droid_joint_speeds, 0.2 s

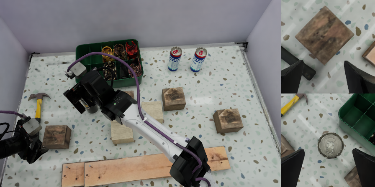R joints 51 141 138 -26 0 0, 418 220 178, 54 68 -49, 79 -62 0, 84. L joints 40 80 51 -53 46 79, 249 384 91, 53 -49 -70, -68 -73 -1, 71. Camera 49 -7 872, 47 2 -88, 2 -100 -1

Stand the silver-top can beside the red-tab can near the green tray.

[0.00, 0.05, 0.04, -0.02, -0.01, 0.00, 0.00, 0.00, 0.00, 0.00, 0.00, 0.00, 0.00, 0.18]
